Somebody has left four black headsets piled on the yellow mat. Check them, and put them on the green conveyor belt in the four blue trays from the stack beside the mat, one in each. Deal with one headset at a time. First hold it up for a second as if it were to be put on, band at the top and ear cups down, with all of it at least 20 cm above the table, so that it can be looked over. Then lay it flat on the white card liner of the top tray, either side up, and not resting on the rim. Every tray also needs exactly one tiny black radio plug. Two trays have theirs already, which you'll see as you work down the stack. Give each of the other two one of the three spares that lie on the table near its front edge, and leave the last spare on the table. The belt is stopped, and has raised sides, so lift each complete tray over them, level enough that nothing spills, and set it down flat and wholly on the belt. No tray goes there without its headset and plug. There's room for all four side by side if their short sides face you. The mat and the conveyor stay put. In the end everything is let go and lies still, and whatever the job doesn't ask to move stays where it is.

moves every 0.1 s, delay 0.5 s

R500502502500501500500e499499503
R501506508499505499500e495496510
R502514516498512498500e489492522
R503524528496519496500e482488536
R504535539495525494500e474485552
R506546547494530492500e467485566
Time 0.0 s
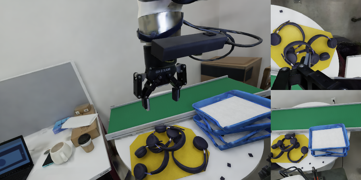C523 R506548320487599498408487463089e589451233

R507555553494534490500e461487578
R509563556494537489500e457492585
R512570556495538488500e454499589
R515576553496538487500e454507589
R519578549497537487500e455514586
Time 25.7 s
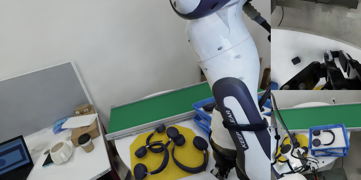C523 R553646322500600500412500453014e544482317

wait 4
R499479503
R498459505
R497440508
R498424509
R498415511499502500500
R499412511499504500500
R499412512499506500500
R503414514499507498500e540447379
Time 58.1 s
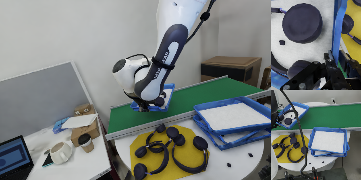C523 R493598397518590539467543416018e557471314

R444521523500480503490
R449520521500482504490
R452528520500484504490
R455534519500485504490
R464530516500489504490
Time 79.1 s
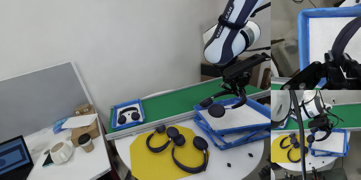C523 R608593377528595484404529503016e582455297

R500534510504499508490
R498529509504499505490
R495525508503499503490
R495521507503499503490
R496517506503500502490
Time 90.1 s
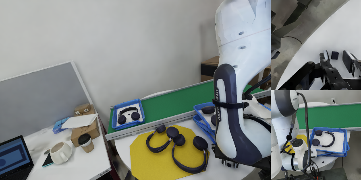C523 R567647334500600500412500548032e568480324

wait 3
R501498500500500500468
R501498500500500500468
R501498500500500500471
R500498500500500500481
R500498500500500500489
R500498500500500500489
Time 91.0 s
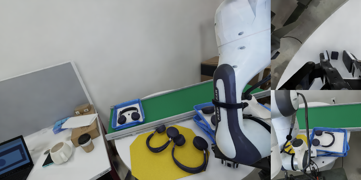C523 R567647334500600500413500549031e568480324

R500498500500500500489
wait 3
R500499498
R500480501
R500461504
R499445506499497500490
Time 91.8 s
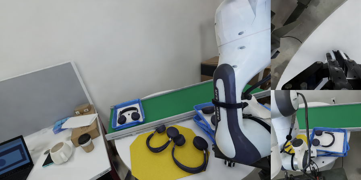C523 R567647334500600500413500549011e568479324

R499434507499494500490
R499430506499491500490
R500430504498489500490
R501433502498485499490
R501436502497481499490
R502454500498485499490
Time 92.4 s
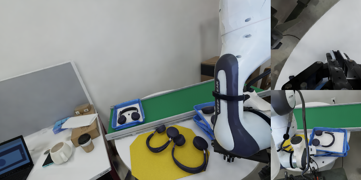C523 R567639336500600501412499548011e569472317

R504471498499491500490
R504487497499496500490
R503497496
R502501497
hold
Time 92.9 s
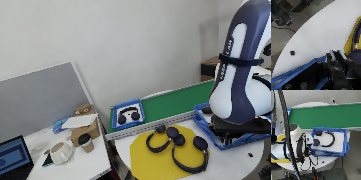C523 R565617339500600499406500533011e573453292

hold
R501500502
R500500503
R500500503
R500500503
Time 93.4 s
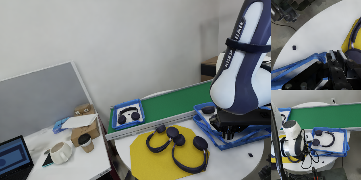C523 R566611338499600499404500527011e575449283

R500500502
hold
hold
hold
hold
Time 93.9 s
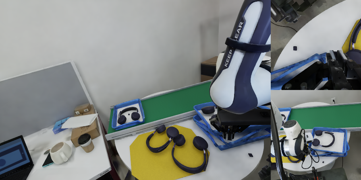C523 R566611338500600498404500527011e575449283

R509500512500498500490
R517500524500496500490
R525499535500495500490
R522501530499496499490
R524503532499496499490
R525504533499495499490
R529504537499494500490
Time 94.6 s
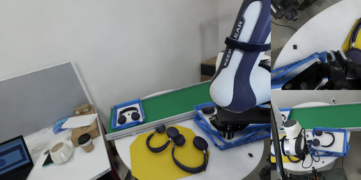C523 R567611340500600498404500526011e576450283

R524505530499495500490
R525505532498495500490
R525505533498495499490
R527504538498494499490
R523504531499495499490
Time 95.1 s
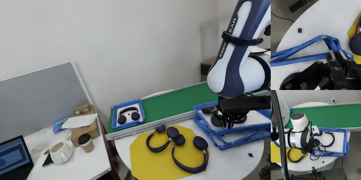C523 R575609351500600498402500521011e578451287

R524506533499495500490
R526507534499495500490
R529507538499494500490
R529515540499494499490
R526522537499495499490
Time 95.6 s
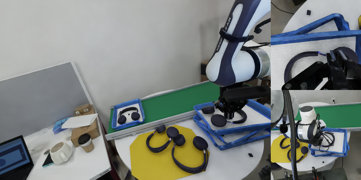C523 R584608363500600497401500514011e580453293

R521525530499496499490
R514530521498497500490
R509531514
R506529509
R503525507
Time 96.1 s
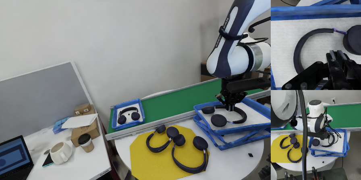C523 R593608375500600497400500507011e583457300

R502521507
R502518508
R502516508
R502516508503499499490
R502516508503499499490
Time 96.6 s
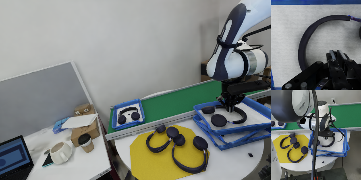C523 R598616380500600494400500504011e585463309

R502515507503500499490
R502512507503500499490
R502509507503500499490
R502507506503500499490
R502506506503500499490
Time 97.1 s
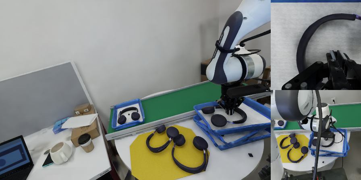C523 R598621381500600493400500504011e586466313

R501506506
R501505504
R501504502
R501502501
hold
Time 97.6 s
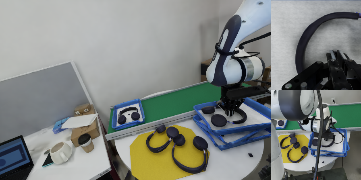C523 R598623381500600494400500504011e586468314

hold
hold
hold
hold
R500499499500500500514
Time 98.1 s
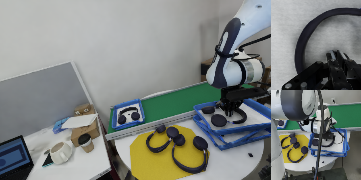C523 R598625382500600496400500504011e586469315

R500499499500500500514
R500498499500500500514
R500498499500500500505
R500481500
R499463501
R493450500499500498500
R487442496498500496500
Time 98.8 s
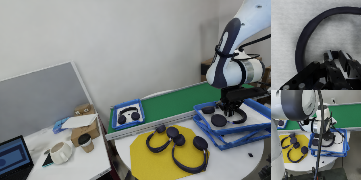C523 R599625383500600496400501504019e586469315

R473452493498500492500
R461465490498500488500
R464480487498501490500
R461491487497501489500
R463496489497501487500
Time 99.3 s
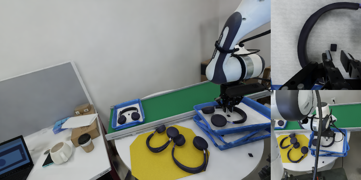C523 R598618385501600497400501503025e585466312

R468497491497502487500
R464498495498502485500
R464499498498502485500
R467501501498501485500
R477503502498501488500
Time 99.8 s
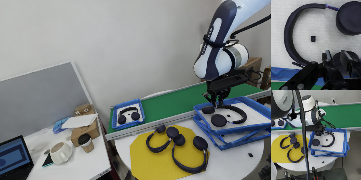C523 R585608385513599497401513502025e576460305

R483504503498502489500
R488504504499502490500
R490504504499502491500
R490503503499501491500
R492503502499501492500
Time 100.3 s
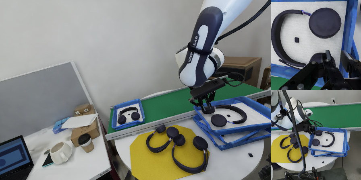C523 R569607383529596496404529501025e567461305

R493502502499501493500
R495502502499502493500
R496502501499502494500
R496502501499502494500
R497501501499501494500
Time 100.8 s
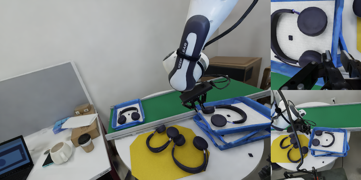C523 R562608384537593496407537501025e561463306

R499501501498501495500
R501501501499501496500
R503501500499502497500
R504501500499502497500
R504500499499501497500
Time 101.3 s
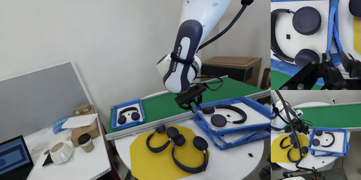C523 R558609384541591496409541501025e558465307

R504500499499501497500
R503500500
hold
hold
hold
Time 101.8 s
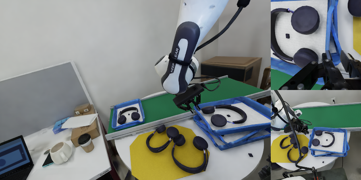C523 R557609385542591496409542501025e557466307

hold
hold
hold
hold
hold
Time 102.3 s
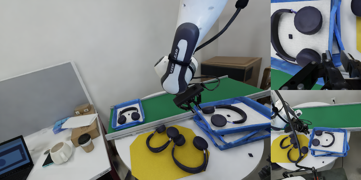C523 R559609385544589495410545501025e557466308

hold
R506512499500500500507
R510521498500500500507
R513528498500501500506
R511525500
R509524502
R508520504
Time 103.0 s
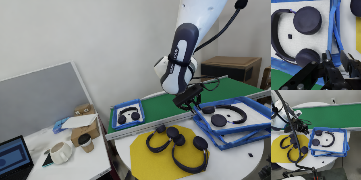C523 R558609385545589495411545501025e557467308

R507518505503499502500
R506516505503499502500
R506515505502499502500
R505514504
R505513504502500502500
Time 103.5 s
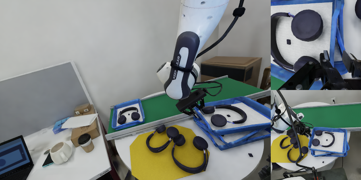C523 R562615383546588493411546501032e556469311

R505512505502500502500
R505511505502499502500
R503509505502499502500
R502506505502499502500
R501505505502500502500
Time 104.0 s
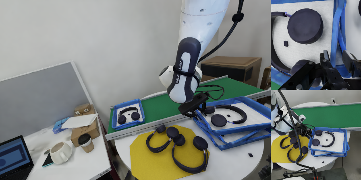C523 R564621383546588493412547501032e555472314

R501504505502500503500
R501503505502500503500
R501503504
R501502501
hold
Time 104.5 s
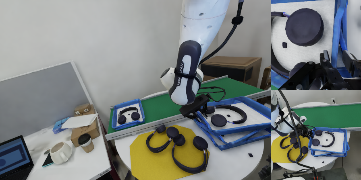C523 R565623382547588493412547501032e555473315

hold
R499500498
R499500498
R500499498
R500499498
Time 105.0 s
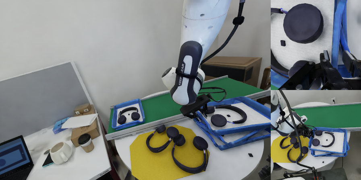C523 R566624384545589495411545503032e555474315

R500499498
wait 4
R499498500500499500469
R499498500500500500469
R499498500500500500472
R499499499500500500482
R499499499500500500483
R499499499500500500483
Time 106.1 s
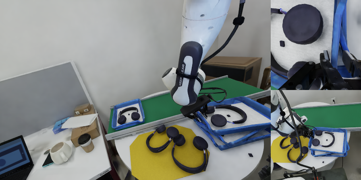C523 R566624384545589495411545502030e555474316

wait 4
R500483500502500499490
R500467500504500499490
R501453500504500499490
R503443500504500498490
R506454498502501498490
R508468497500501497490
R509482496499500497490
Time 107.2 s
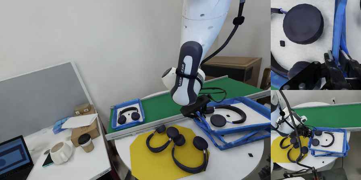C523 R565623384544590496410544502018e556473315

R509492497499500496490
R509495498499500496490
R508495500499500496490
R507494502500500497490
R505494504
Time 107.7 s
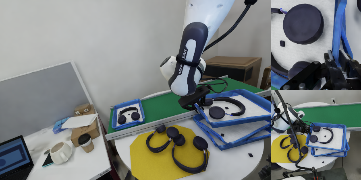C523 R563610384543591500410543504018e558465307

R503495505
R501496504
R500498503
hold
hold
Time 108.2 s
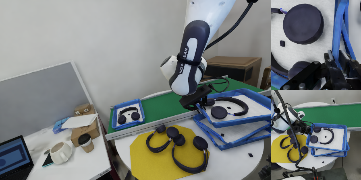C523 R565609383544590498410544503018e559464306

hold
hold
hold
hold
hold
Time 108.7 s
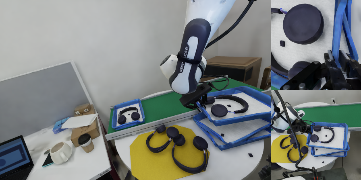C523 R566608384545589499411545503018e559464306

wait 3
R492502506499492500490
R485502512499484501490
R479502517499476501490
R474503521499472503490
R474504523498470503490
R474505523498470503490
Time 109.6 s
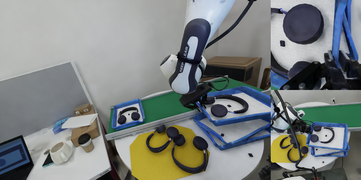C523 R565608384545589499411545503018e559464306

R474505524498470503490
R473506524498469503490
R473506525498469503490
R472506525498469503490
R472506525498469503490
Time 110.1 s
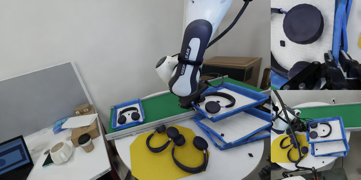C523 R559607389545589511414546479018e558464306

R472506525498469503490
R473506526498469503490
R473506526498469503490
R473506526499469503490
R472507526499469503490
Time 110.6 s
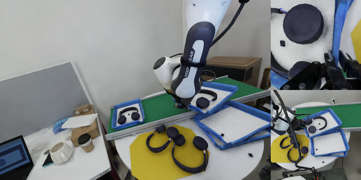C523 R550607396538589524426545450018e557465307

R471507526499469503490
R470508526499469503490
R470508526499468503490
R469508527499468503490
R470509527499469504490
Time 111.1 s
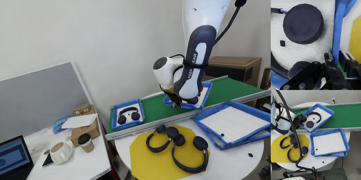C523 R542607403527590534448544426018e557467309

R469509527500469504490
R471514525500471504490
R473519523500474504490
R477529520500479505490
R480535518501483505490
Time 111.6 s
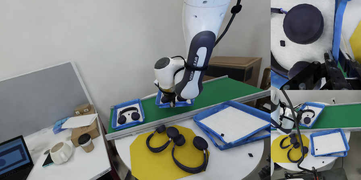C523 R533609410515591540478542412018e559471314

R484529514501488506490
R486528512501491505490
R489523511502494505490
R490520511502495505490
R491518510502496505490
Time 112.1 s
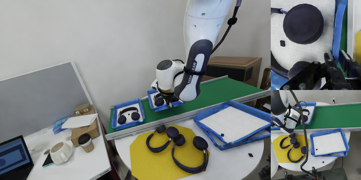C523 R526614416504591541504540409018e561477320

R490514508502497505490
R490511507502498505490
R490509507502498506490
R490509506502498506490
R491511505502498506490
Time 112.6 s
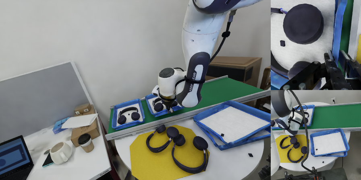C523 R525624417501592540511540409018e560485326

R491512504501499505490
R491511503501499505490
R491509503501499505490
R492507503501498505490
R492505503501498505490
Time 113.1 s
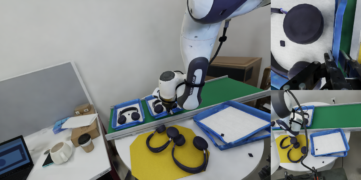C523 R525628418500591541512540409018e558488327

R492504502501498505490
R492504502500498505490
R493503502500499504490
R494501502500499503490
R496500502
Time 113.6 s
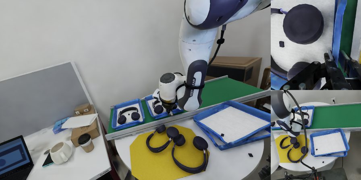C523 R524630418500591541511541409018e556490328

R498499501
hold
hold
hold
hold
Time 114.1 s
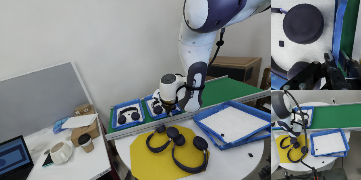C523 R523631419497591541511541410018e556492328

hold
hold
hold
hold
hold
